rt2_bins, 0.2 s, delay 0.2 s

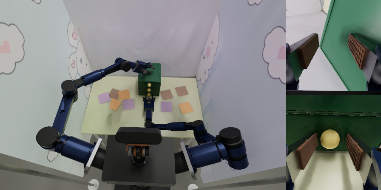R 574 -37 44, 95 0 -30, 0 -100 0, 45. L 681 -49 262, 37 -67 -65, -32 56 -76, 45. Camera -187 -29 1282, 52 3 -85, 4 -100 -1

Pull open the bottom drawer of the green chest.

0 128 128 128 128 128 128 101 128 128 126 128 128 128 104
